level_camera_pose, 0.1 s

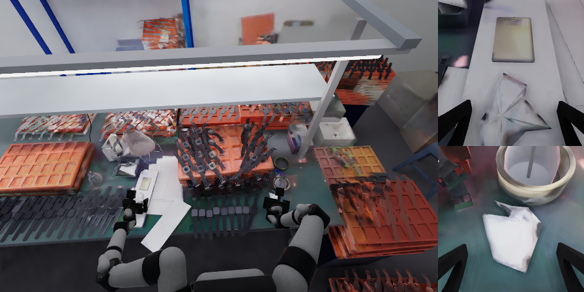R 306 1151 528, 17 65 74, 98 -1 -21, 88. L -466 1150 536, 6 55 83, 100 0 -7, 84. Camera 1179, -1 78 63, 100 1 0
R577788382517565574598499479088 L384788384506555583600500493084

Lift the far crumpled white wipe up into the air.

R577788382517564575598500479083 L384787385506555584600500493087
